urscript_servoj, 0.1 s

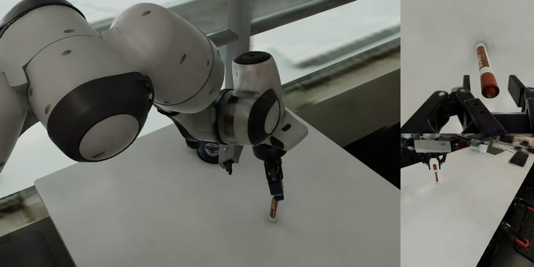R joints -20 38 24 -105 -41 145 67, 682 18 109, 18 -14 -97, 60 80 0, 51. Camera 119 -518 891, 43 65 -63, 84 -55 0
servoj([-0.3456, 0.6585, 0.4245, -1.8359, -0.7155, 2.5323, 1.1749])
rq_move(108)

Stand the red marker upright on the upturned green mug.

servoj([-0.3482, 0.6526, 0.4263, -1.8437, -0.7134, 2.5316, 1.1744])
rq_move(110)
